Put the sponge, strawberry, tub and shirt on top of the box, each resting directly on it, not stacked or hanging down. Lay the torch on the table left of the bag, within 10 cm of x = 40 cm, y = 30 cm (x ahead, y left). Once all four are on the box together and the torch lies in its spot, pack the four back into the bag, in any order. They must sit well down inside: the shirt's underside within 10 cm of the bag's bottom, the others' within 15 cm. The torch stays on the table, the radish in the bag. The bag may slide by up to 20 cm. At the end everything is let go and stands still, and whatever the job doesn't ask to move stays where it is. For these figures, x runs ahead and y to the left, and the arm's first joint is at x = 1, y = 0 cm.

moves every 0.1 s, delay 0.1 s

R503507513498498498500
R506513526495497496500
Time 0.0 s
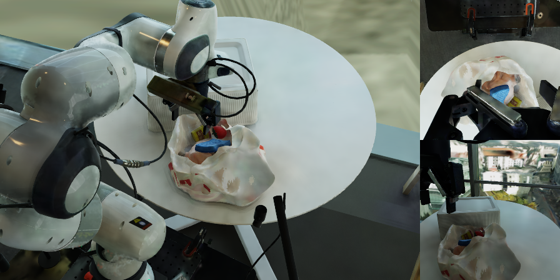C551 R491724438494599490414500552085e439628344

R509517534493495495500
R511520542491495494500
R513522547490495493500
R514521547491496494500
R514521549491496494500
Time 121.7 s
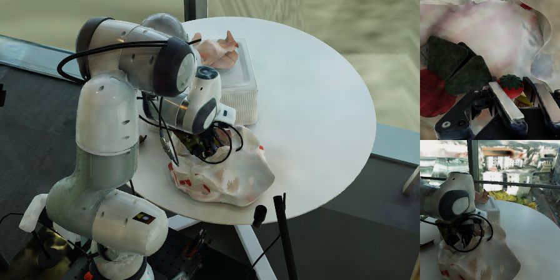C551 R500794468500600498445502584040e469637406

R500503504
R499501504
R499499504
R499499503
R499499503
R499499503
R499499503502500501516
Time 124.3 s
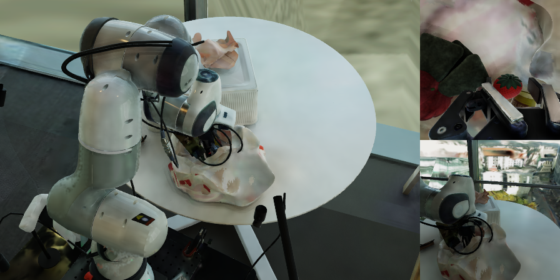C551 R500795470500600500445500584056e471638407

hold
hold
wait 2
R500477500
R500454500
R500433500
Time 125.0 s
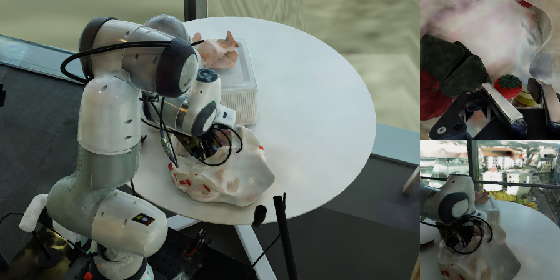C551 R500793469500600500445500584056e470637405

R500420499
R500416497
R499417495
R495422499
R491426505
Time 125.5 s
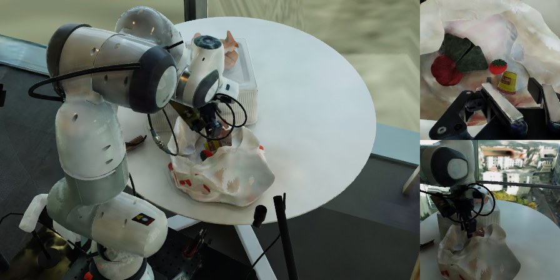C551 R500766471498600501445498584056e462628387

R481438522
R473448537
R470468546498501498500
R470484548497502498500
R473496548497502498500
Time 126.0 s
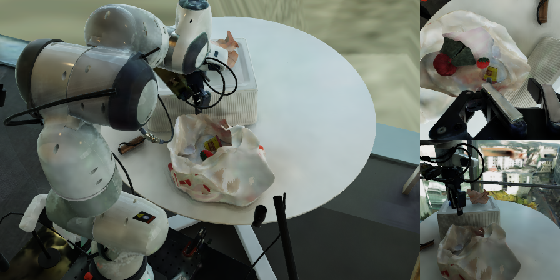C551 R490743478498600502444497583056e455625376

R485504538497502498500
R487507541497502498500
R488508544497503498500
R484507551497503498500
R488506543497502498500
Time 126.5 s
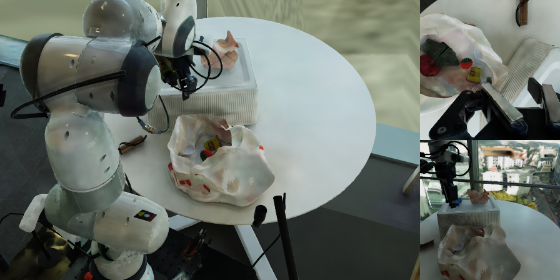C551 R482742489498600502444497583056e456626382

R490507544498496497500
R492507545499490496500
R493507547500483496507
R492507548501478496507
R494508549501475497509
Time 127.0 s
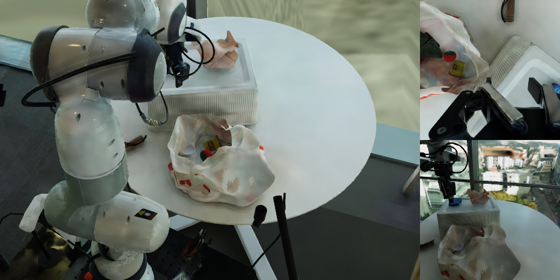C551 R476741502499600503435497576060e457628391

R496508549502474496500
R498509550502474496507
R499509550502474496500
R500509552502473497507
R500510552503473497500
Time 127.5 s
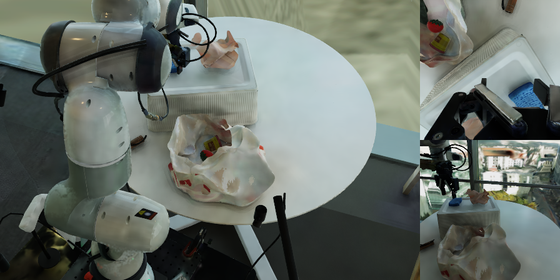C551 R474741515500600507414496551071e459632400

R500510553503473497506
R501510552503473496500
R501510550502475496507
R502511546502478497500
R503511540501482498500
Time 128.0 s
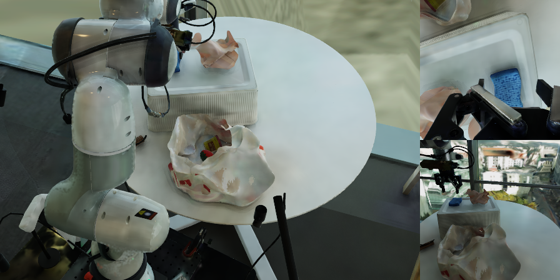C551 R472741529499599511402497520079e461637408

R505511531500488498500
R505510527500490498500
R504510524500491498500
R503509523500491498500
R503510522500492498500
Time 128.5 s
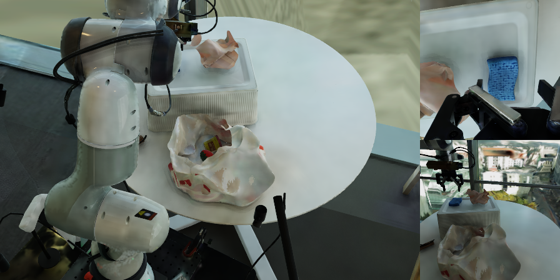C551 R472741536498599513400498504081e462641413

R504510522500492498500
R504511522500492498500
R504511521500493498500
R505511517500495499500
R505511514
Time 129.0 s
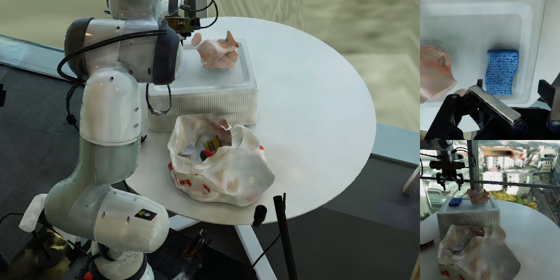C551 R471741540498599514400499495081e463643416

R505510512
R504510511
R504510510
R503509509
R503507507
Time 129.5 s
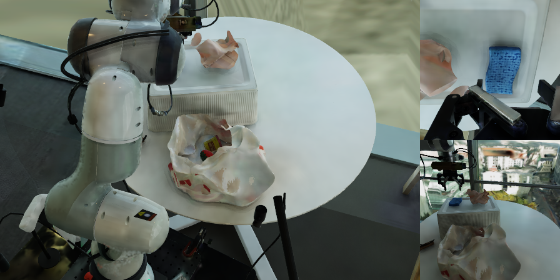C551 R472742542498599514400499493081e464644417

R502504505
R500500502
R499498500
R499497498
R499498497
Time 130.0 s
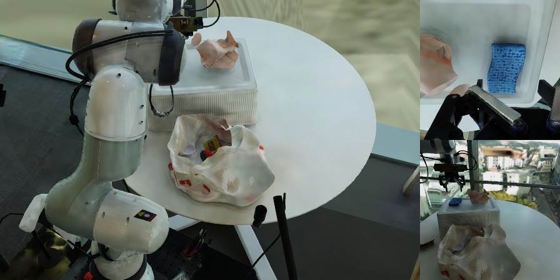C551 R473744544498599514400499492081e465647420

R500499497
R500499497
R500499497
R500499497
R500499497
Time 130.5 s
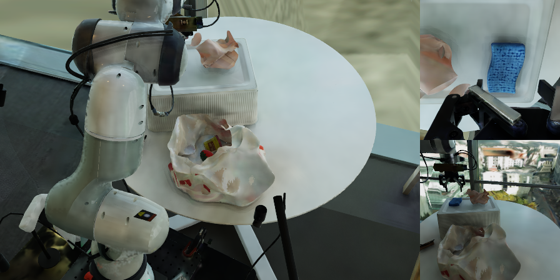C551 R473744544498599514400499493081e465647420

R500499497
R500499497
R500499497
R500499497
R500500497
R500501497
R500501498
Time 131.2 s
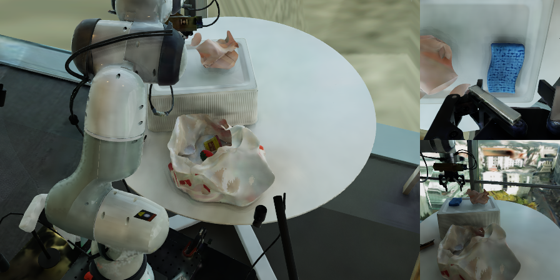C551 R473743543498599514400499493081e465646419

hold
hold
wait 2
R500512503
R500524505
R499532507
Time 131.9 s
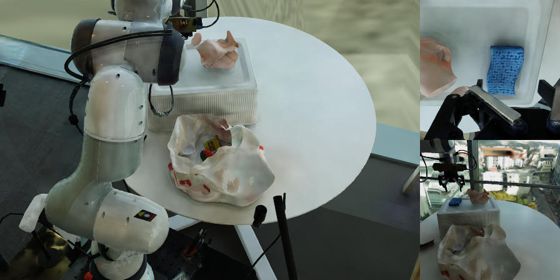C551 R472744542498599513400499493081e465646419

R500536510
R500534512
R500525512
R500520512
R500517511
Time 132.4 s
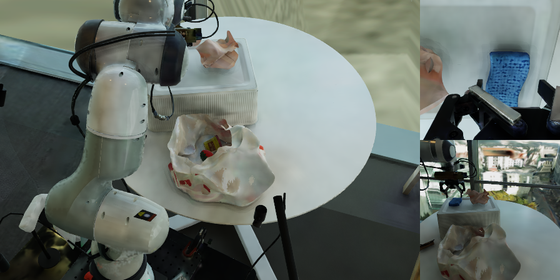C551 R472754542498599512400499493081e465649422

R500516511
R500516511
R500516511
R500516511
R500516511
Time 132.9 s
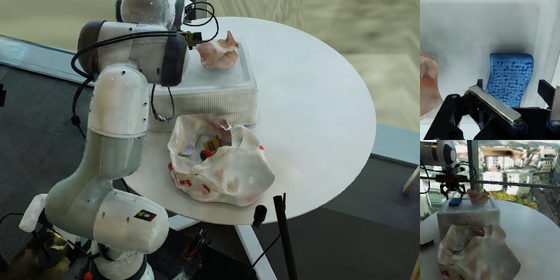C551 R472758543498599512400499493081e466650423

R500514511
R500511511
R500508511
R500507511
R500506510
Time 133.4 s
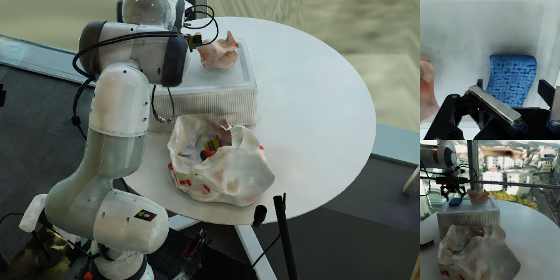C551 R472760543498599512400499493081e466651424

R500506510501499499460
R500506510501499499460
R500504509501499499460
R501502507501500500460
R501501504500500500460
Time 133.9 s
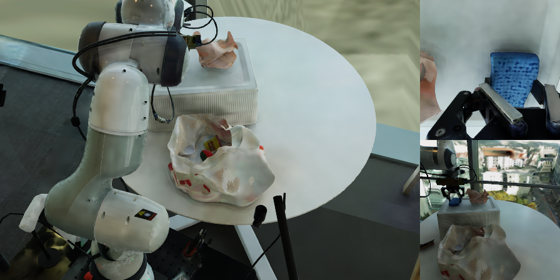C551 R472761545499599514400500492058e465652425

R501502502500500500460
R500502500500500500460
R500501499499500500460
hold
hold
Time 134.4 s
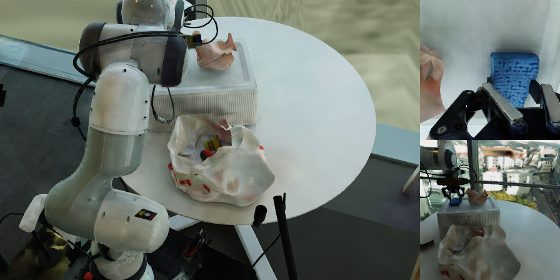C551 R472761546499599514400500492055e465653426

hold
R500501498
R500500498
R500500498
R500500498
R500500498
R500500498
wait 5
R500477495
R500454492
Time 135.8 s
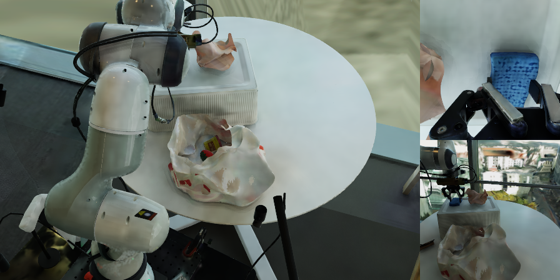C551 R472761546499599513400500492055e465653425

R502448479
R502447468
R502455458
R502471446
R502482439
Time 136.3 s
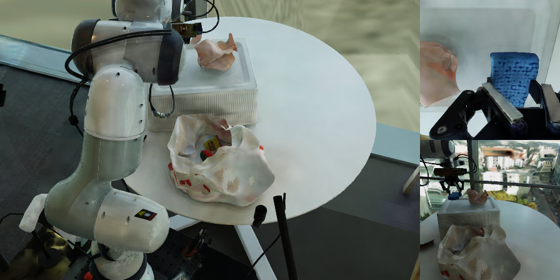C551 R474748540501599512400502493055e464646419

R501489436502499503490
R499491450504498503490
R500492451504498502490
R501491450504498502490
R502492446505498502490
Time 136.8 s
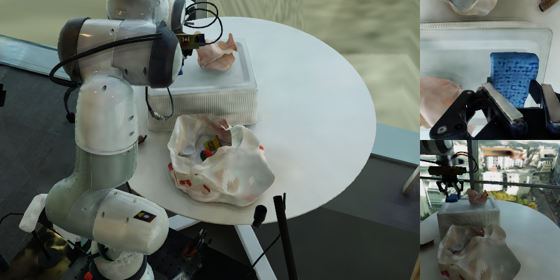C551 R476747523500600510400501494055e462637407

R502491456505498502490
R505491455505499501490
R507491454505500500490
R510492450505501500490
R508492459505501500490
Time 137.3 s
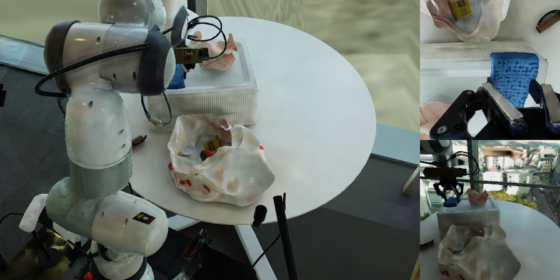C551 R478747509500600509400500495055e460631397

R512492458505503500490
R516492457505506499490
R520494453505508499490
R516493462505507499490
R517494462505508499490
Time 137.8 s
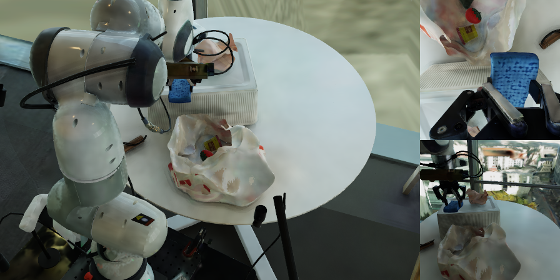C551 R484747495501600509400501502055e458627387

R519495461505510498490
R523497458505512498490
R518496466505509498490
R519502467505510498490
R520507467504512497490
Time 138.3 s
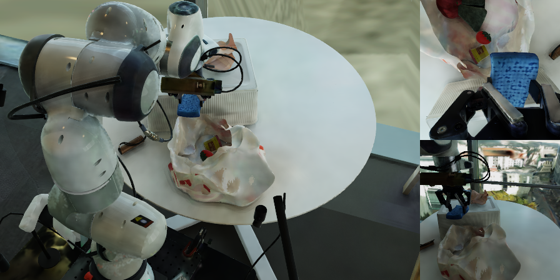C551 R491749482503600508401502513055e456625379

R523514464504514497490
R519510472504510497490
R517518478504506497490
R515525484504503497490
R515534486504502497490
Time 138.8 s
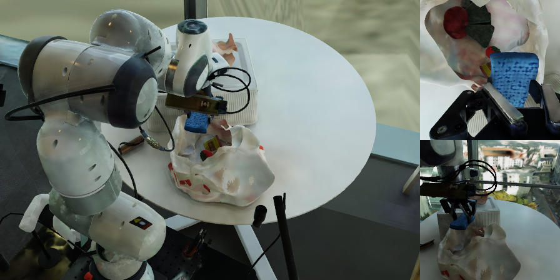C551 R497755472505600508403503525055e456625377

R512529491504501497490
R510534496503500498490
R508537502503500498490
R508540504503500498490
R507534504503501498490
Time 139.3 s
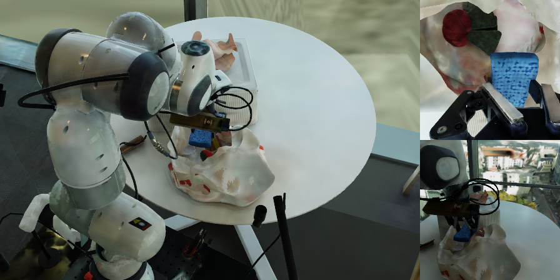C551 R500768469506599508403504525055e460627384

R507531505503501499490
R507525506504501499490
R507520507504500499490
R507516508504500498490
R507513508503500498490
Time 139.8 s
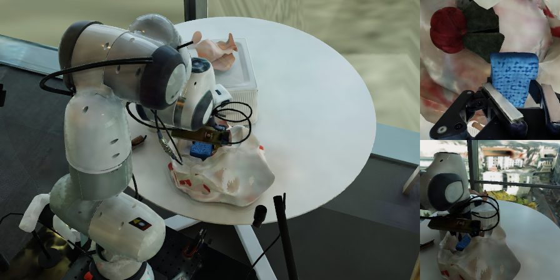C551 R500780469506599508403504526055e466630393

R507510509503500499490
R506508509504500499490
R505506509504500499490
R505506508504500499490
R504506508504500499490
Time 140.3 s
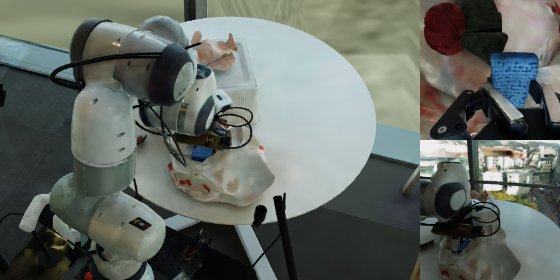C551 R501785469507599508403504525055e469633397

R504503508504500499490
R503501507503500499490
R503499507503500499490
R502499506503500499490
R502499506503501499490
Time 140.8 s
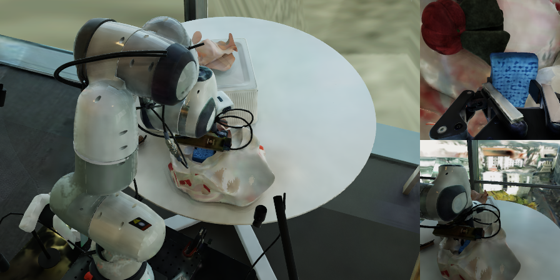C551 R502787470507599509403504525055e470634399

R502498506503501499519
R502498505502500499519
R501498503502500499519
R501498502501500499513
R500498501501500500505
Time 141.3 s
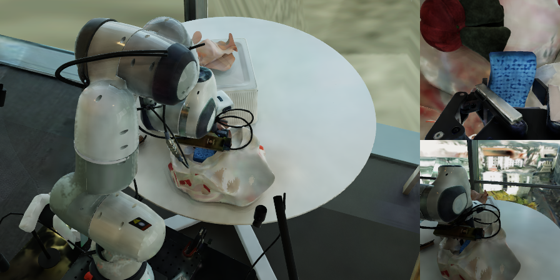C551 R502787471508599511404505526071e470634399

hold
hold
hold
hold
hold
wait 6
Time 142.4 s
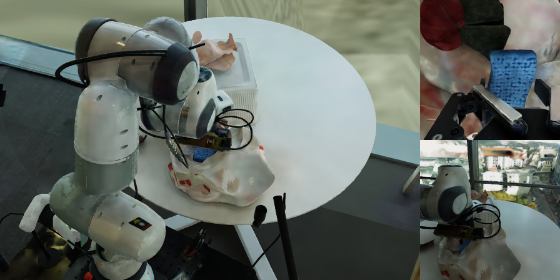C551 R502787472508599511404504526073e470634399

hold
R501499498
R501499498
R501499498
hold
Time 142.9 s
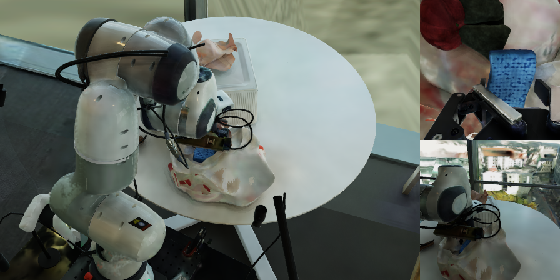C551 R502787472507599511404504526073e470634399

hold
hold
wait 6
R499478498
R497456496
R496436493
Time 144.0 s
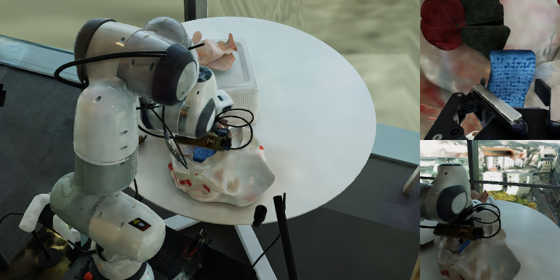C551 R502785472507599512404504526073e469633397

R495423491
R495418491
R495419492
R498424503
R502428514
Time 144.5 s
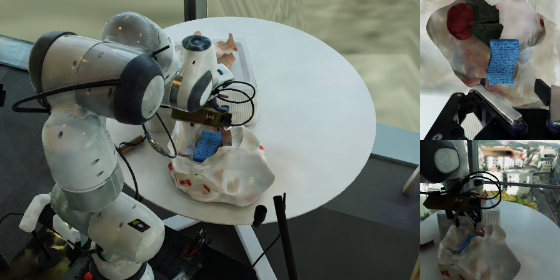C551 R501758471508599512404504526073e457625379

R507438533
R511446549
R513462556
R514475558
R514485558497501502500
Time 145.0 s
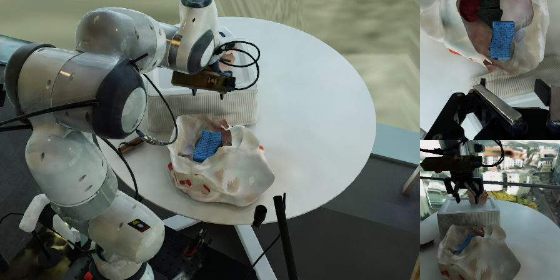C551 R504735480509599514403505525073e452624372

R513492559497501502500
R513495561497502501500
R513495561497502500500
R511497561496495500496
R510498562495488500500
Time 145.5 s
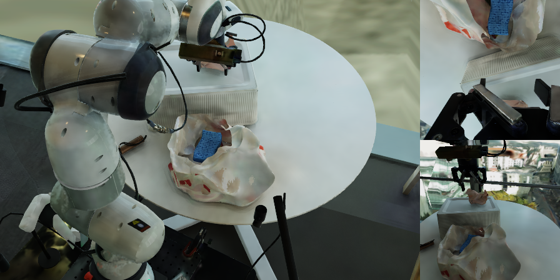C551 R507729497507599514403504523073e459626383

R508500562494481500492
R508503563493477500500
R509506549494483500500
R508509550494483500500
R507510551494481500500
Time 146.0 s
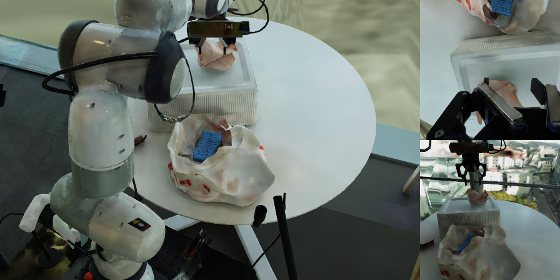C551 R507726514503599512400502501064e466632397

R507509543495485499500
R506509545495485499492
R506510543495485499492
R506510542495485499493
R507511534496490499500
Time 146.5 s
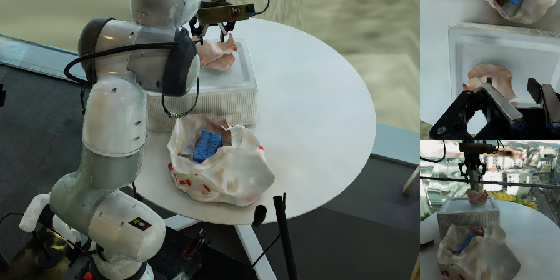C551 R506725526499600508402500480056e471639407

R508512531496491498500
R508512528496492498500
R507511526497492498500
R507511524497494498500
R507512522497495497500
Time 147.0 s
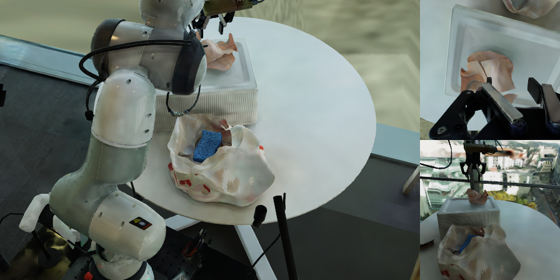C551 R505725534497600507405499469056e474645415

R507512520497495497500
R507513520497495497500
R507513519497495497500
R507513517497497497500
R507513513497498497500
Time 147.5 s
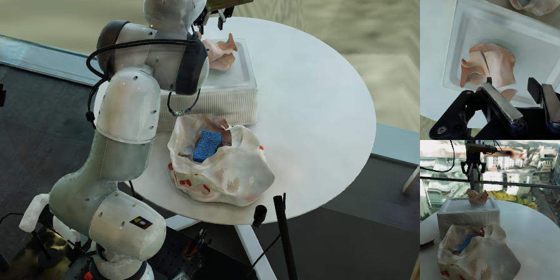C551 R505725538496600506408499462056e475650419

R507513511497499497500
R508513508497500497500
R508512507497500497500
R507513507497501497500
R506511507498501498500
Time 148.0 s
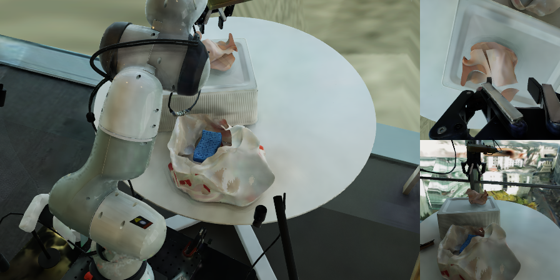C551 R506726539497600504408498460056e476652422

R505508507
R504502505
R503498502
R502496500
R500496498
